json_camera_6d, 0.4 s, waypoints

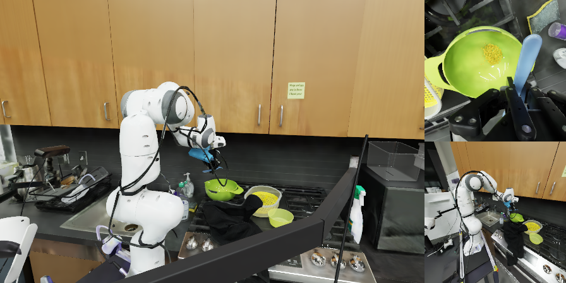R 0 166 1301, 10 85 51, -78 -25 57, 15. Camera 861, 0 -98 -22
{"arm": {"position": [0.000, 0.166, 1.301], "rotation": [-0.620, 0.452, -0.642, -0.779, -0.255, 0.573], "gripper": 0.015}}

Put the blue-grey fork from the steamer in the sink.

{"arm": {"position": [-0.175, 0.179, 1.338], "rotation": [-0.564, 0.438, -0.700, -0.825, -0.269, 0.497], "gripper": 0.000}}
